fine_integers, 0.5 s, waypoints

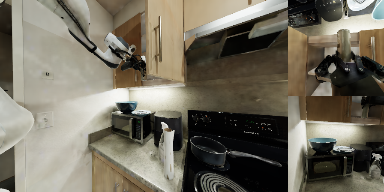R 673 -24 712, 85 -35 -39, 39 92 0, 53. Camera 10 -298 483, 92 38 0, 38 -92 -2
67265,-2358,71181,3921,19412,-2550,5329

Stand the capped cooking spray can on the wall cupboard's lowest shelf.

72905,-4307,75474,4172,19935,-2614,1329
